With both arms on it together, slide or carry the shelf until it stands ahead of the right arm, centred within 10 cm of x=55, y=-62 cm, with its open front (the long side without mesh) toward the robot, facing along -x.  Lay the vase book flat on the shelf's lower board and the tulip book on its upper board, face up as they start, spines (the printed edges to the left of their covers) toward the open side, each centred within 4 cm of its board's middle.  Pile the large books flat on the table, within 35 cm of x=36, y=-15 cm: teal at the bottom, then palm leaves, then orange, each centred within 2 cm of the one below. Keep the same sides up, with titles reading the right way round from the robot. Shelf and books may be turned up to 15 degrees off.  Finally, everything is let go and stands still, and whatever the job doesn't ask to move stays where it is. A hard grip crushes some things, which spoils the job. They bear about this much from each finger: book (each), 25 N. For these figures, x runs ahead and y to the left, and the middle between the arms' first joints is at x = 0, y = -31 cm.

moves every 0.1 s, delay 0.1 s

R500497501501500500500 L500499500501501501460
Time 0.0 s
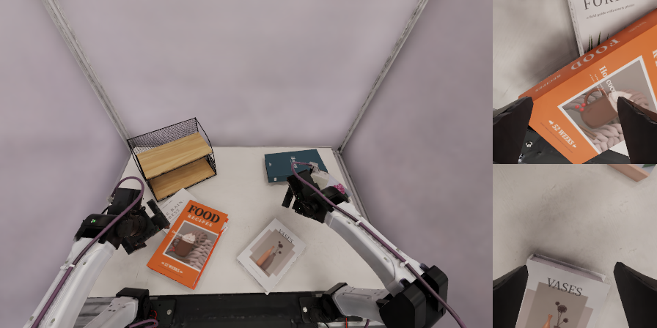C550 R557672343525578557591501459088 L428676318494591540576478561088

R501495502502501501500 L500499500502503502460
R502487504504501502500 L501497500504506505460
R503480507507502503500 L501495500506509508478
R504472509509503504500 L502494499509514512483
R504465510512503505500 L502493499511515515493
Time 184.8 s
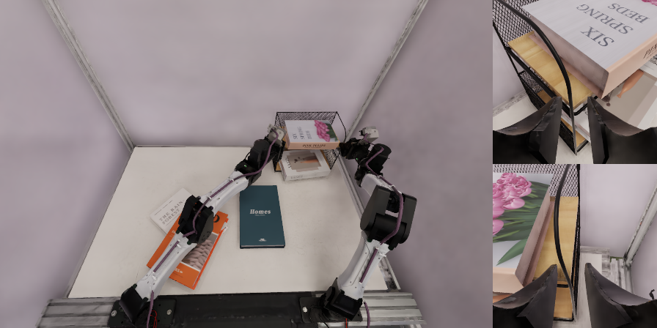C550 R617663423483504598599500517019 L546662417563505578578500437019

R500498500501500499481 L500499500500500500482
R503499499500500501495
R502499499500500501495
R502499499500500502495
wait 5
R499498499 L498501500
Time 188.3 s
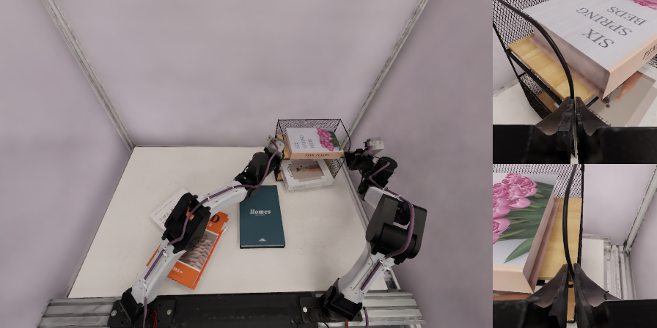C550 R616663408482503598598498518005 L546662402564502577577499436004

R499500490 L498501499498499502497
R499500494 L497501500
R499500497 L497501502
L498501502
L499501501
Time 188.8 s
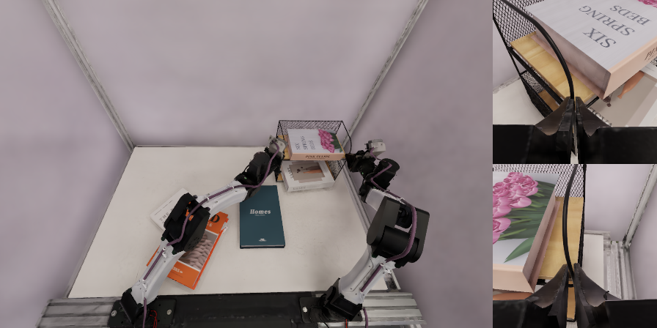C550 R616663406483504598598499517006 L546662401563504577577499437004

hold
hold
R499499501500500499531
R499500501500500499531
R500500501500500499527
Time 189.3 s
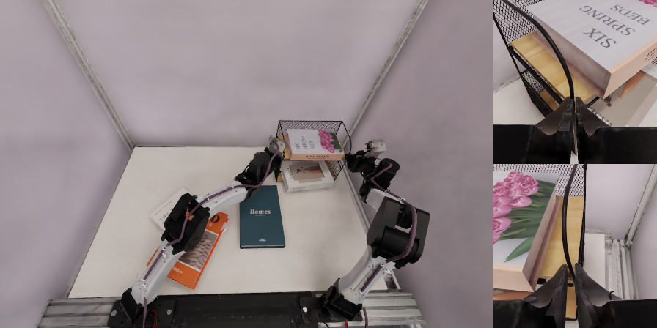C550 R616663405483505598598502517033 L546662401563505577577499437004

R499501503501500497500
R500502502502500496500
R500502501502500496500
R501502494502500496500
R502501488502500496500
R503499477502501496500
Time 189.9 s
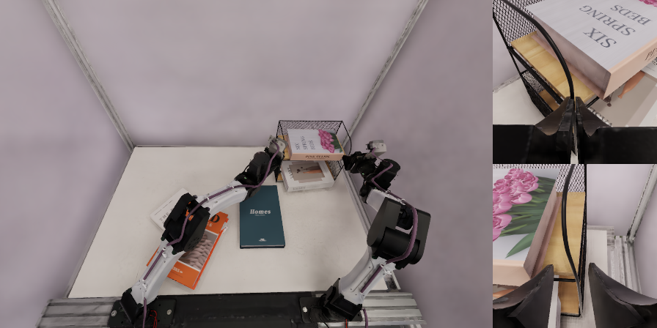C550 R615666403482507598598504517035 L546662401563505577577499437004

R504494470502501495500
R497498467502501494500
R491503469501501494500
R481516475500501494500
R476525480499502494500
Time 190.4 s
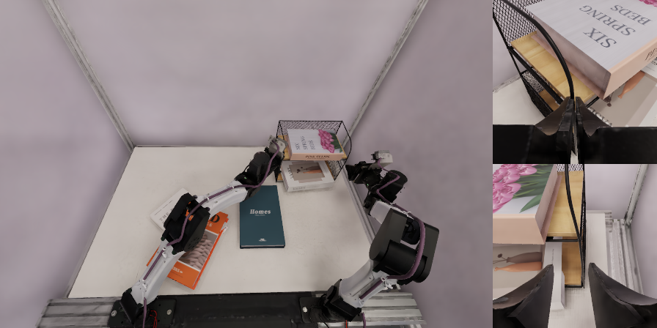C550 R615667389485509598599506514035 L546662401563505577577499437004

R480522489500502493500
R477522494501502493500
R479519496502503492500
R481518496503504492500
R479520496502504492500
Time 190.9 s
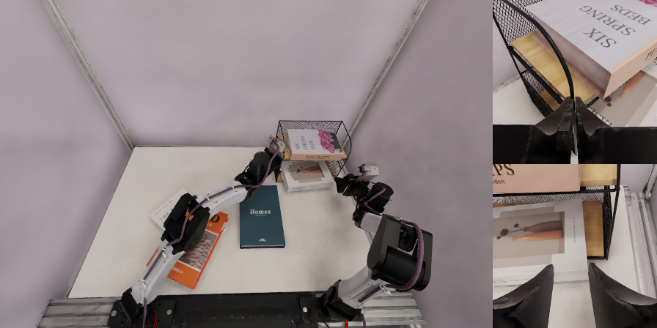C550 R604679382484515598599508515035 L546662401563505577577499437004

R478519497503505491500
R481516498503505491500
R479519498503505492500
R481520499503505492500
R483521499503505492500
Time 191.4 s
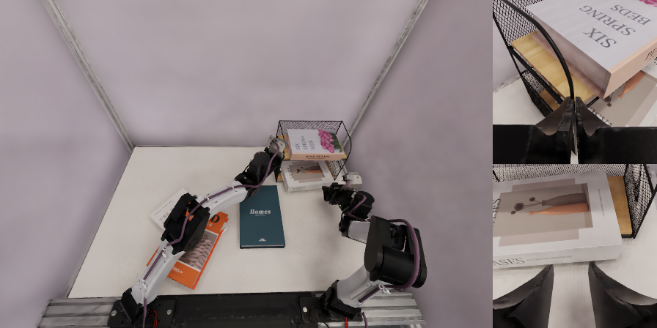C550 R593688378486517598599506513035 L546662401563505577577499437004

R484524501501505493500
R487523502501506494500
R490519503501506494500
R492516503501505495500
R495513503501505495500
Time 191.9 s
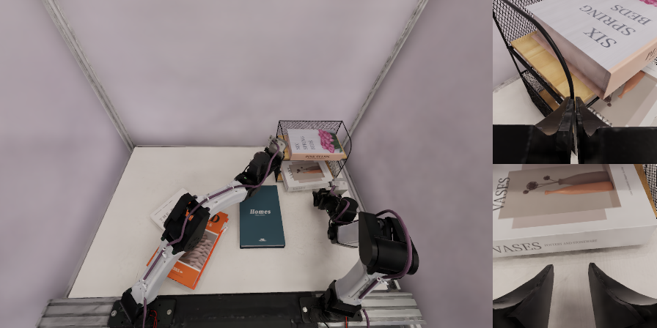C550 R585696377489520597599503511035 L546662401563505577578499437004

R497511502501505495500
R497512503501504496500
R497513504500504496500
R497513505499504497500
R497512506499504497500
